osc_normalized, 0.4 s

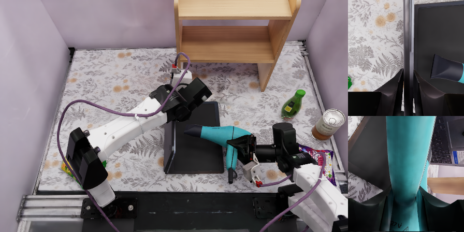R 184 -127 110, 12 94 -31, 48 22 85, 32. L 281 70 199, 65 14 -74, 0 -98 -19, 13. Camera -171 24 959, 49 5 -87, 1 -100 -5

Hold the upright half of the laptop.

[0.146, 0.069, -0.051, -0.063, -0.204, -0.038, 0.55, 0.000, 0.000, 0.000, 0.000, 0.000, 0.000, 1.00]
